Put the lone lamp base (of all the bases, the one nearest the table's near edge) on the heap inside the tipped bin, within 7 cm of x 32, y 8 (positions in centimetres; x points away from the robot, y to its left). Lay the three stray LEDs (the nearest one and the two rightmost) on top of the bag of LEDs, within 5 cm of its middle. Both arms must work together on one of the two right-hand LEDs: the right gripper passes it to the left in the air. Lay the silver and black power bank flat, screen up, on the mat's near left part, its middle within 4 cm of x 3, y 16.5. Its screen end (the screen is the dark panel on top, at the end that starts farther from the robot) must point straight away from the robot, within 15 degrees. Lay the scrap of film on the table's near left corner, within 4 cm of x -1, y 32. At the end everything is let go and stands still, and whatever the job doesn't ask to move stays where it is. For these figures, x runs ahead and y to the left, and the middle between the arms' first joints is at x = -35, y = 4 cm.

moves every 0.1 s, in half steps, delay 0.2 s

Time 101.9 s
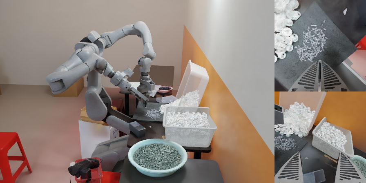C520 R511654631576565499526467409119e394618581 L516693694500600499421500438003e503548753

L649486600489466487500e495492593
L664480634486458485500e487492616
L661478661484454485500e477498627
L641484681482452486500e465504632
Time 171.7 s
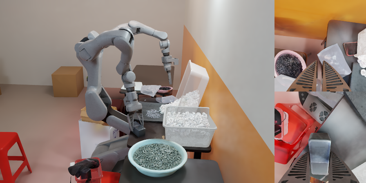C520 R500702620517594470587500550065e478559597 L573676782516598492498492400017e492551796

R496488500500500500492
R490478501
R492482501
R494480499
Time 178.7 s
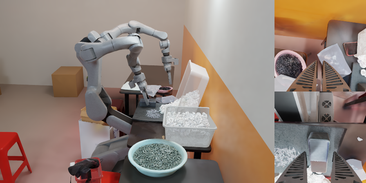C520 R523698724534594496510500599087e499576653 L573676782516598492498492400017e492551796

R501504494
R502488496
R502476498
R500482500
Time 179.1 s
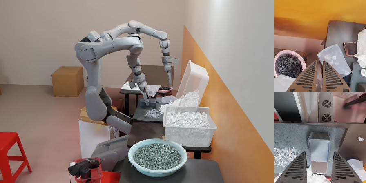C520 R523698723534594496511500599087e499576652 L573676782516598492498492400017e492551796

R500482498
R498474498
R498480498
R498480498
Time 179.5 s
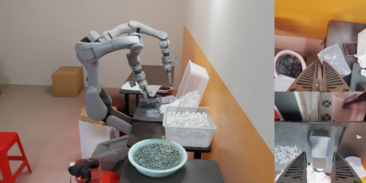C520 R523693723534594496511500599087e499574652 L573676782516598492498492400017e492551796

R498474498
R500480500
R500482498
R498474498e494470501
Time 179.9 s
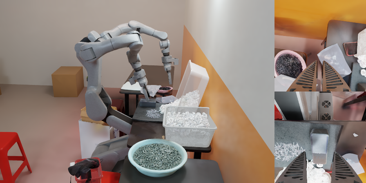C520 R524689723534594496511500599087e498571651 L573676782516598492498492400017e492551796

R498480498e494472503
R502480502
R498478500
R498482502
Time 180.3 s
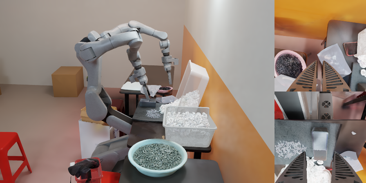C520 R523686723534594496511500599087e498567651 L573676782516598492498492400017e492551796

R498492498
hold
hold
hold
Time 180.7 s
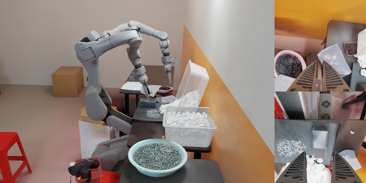C520 R523683723534594496511500599087e497566650 L573676782516598492498492400017e492551796

hold
hold
hold
hold
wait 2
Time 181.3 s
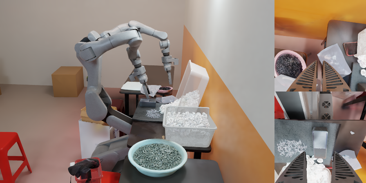C520 R523683723534594496511500599087e497566650 L573676782516598492498492400017e492551796

hold
hold
hold
hold
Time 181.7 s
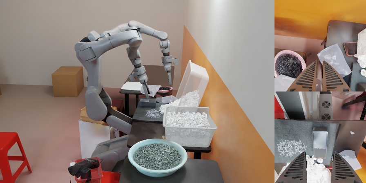C520 R523683723534594496511500599087e497566650 L573676782516598492498492400017e492551796

hold
hold
hold
hold
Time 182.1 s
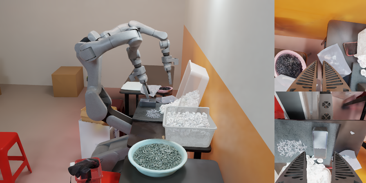C520 R523683723534594496511500599087e497566650 L573676782516598492498492400017e492551796

done
